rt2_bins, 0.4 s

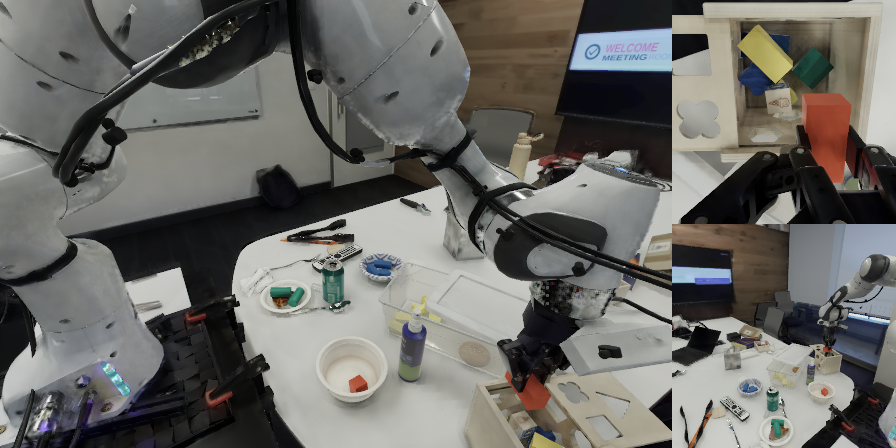R 565 -370 192, -2 2 -100, -93 36 2, 29. Camera 136 -516 652, 45 77 -46, 86 -51 -2

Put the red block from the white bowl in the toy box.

0 129 128 92 128 128 128 254
